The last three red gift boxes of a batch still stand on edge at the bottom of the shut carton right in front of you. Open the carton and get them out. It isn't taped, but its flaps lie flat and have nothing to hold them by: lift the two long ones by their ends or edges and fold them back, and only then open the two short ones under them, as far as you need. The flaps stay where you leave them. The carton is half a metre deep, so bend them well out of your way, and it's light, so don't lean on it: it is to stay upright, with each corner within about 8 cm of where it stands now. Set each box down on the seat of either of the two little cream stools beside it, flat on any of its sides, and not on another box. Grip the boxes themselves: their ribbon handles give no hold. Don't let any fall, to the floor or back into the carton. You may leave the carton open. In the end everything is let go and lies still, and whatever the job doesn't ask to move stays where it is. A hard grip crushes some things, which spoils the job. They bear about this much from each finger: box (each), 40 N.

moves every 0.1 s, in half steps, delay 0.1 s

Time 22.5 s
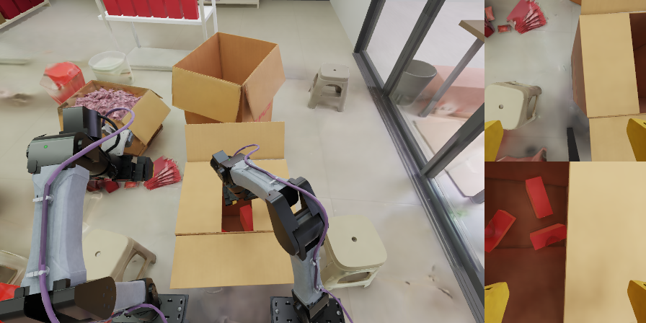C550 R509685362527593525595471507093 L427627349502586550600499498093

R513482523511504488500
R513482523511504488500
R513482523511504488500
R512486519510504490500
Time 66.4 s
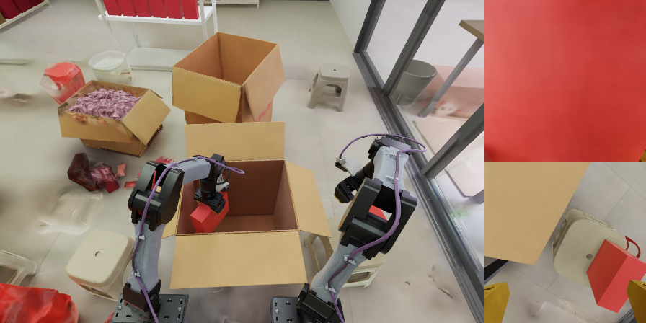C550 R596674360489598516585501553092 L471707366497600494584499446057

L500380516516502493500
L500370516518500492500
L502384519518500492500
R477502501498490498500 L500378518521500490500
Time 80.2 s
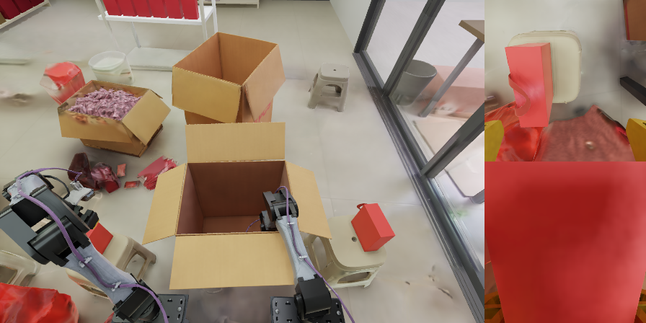C550 R529800356488599495463500593056 L365687341503599510597499475092

L525464499507496497500
L524468501507498497500
L522468501505498497500
L522468501505498497500
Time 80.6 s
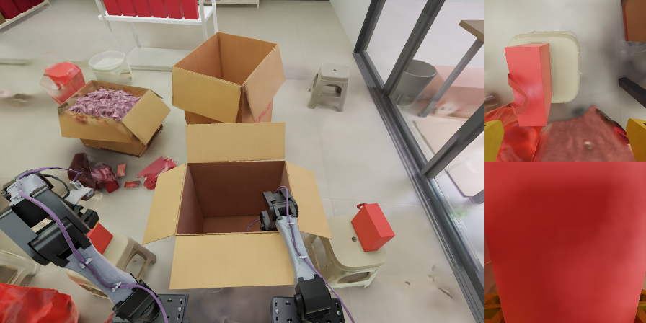C550 R529800356488599495463500593056 L365686341504599511597499476092

L518470500
L512480501
L506492499
hold
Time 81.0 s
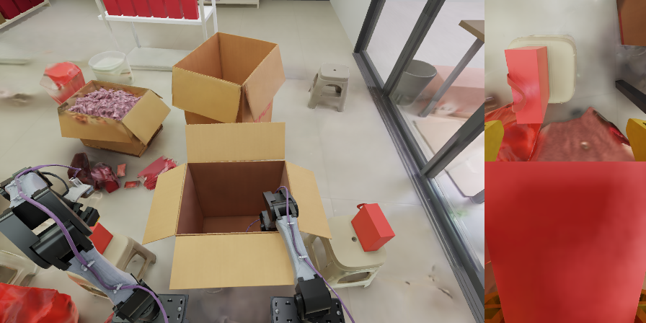C550 R529800356488599495463500593056 L368682341504599513597499476092

L500504500
L500504502
L500504502
L498504502
L498504500
L498504500
L498504500
L498504500
L498504500
L498504500
L498504500
L498504500
L498504500
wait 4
R500478502
R501458506
R499432512
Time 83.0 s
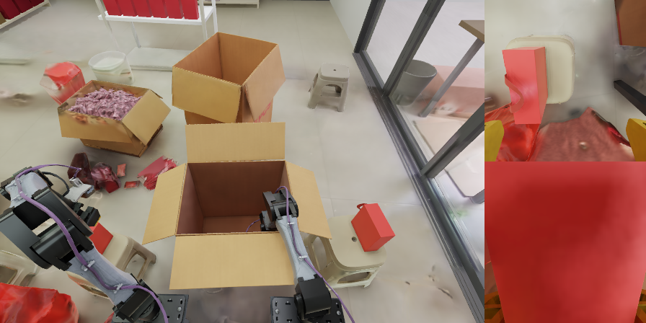C550 R529800353488599493463502593056 L368682341505599513597498476092

R496410528
R494384546508500502500
R495372542
R495368532
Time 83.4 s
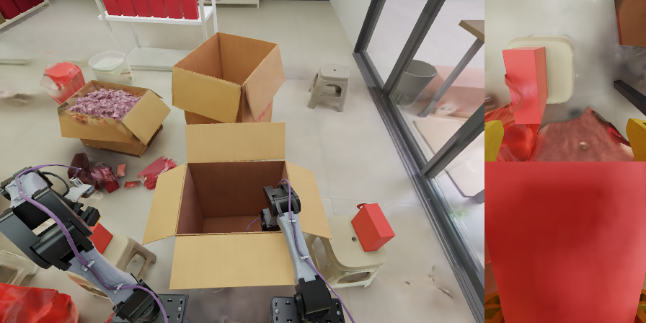C550 R529786355488599494463501593056 L368682341505599513597498476092

R498372520
R496368516
R494362517
R488352524
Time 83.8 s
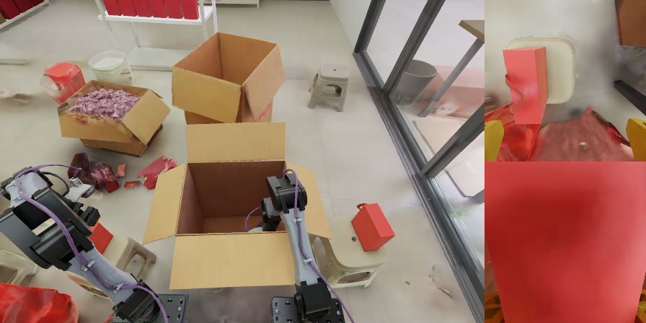C550 R529768358488599496463499593056 L368682341505599513597499476092

R483346529
R483342523494500499500
R485342513492500498500
R485340505490500498500
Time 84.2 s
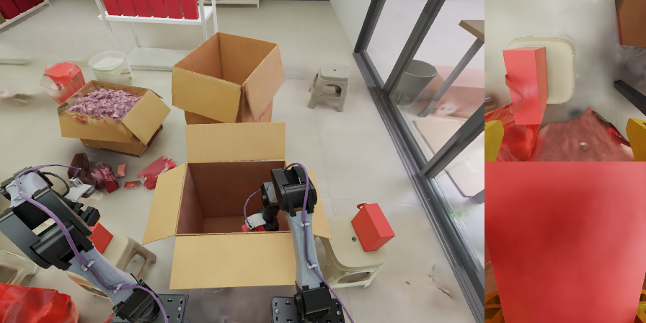C550 R528745364487599498463497593056 L368682341505599513597498476092

R485336503492500498500
R488332499492500498500
R491328494494500499500
R492328490492502498500
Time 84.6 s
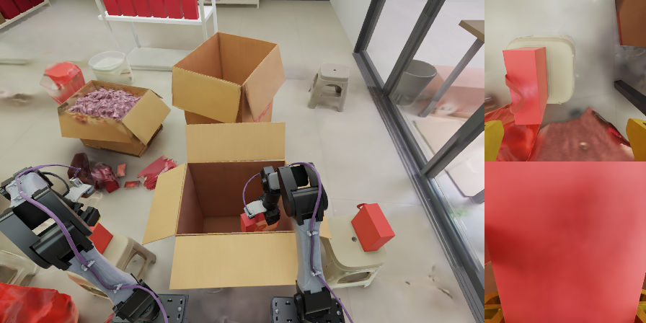C550 R527723366487599497463498593056 L368682341505599513597498476092

R493328486492502498500
R493326486496506499500
R494326482498510502500
R495324478502516502500
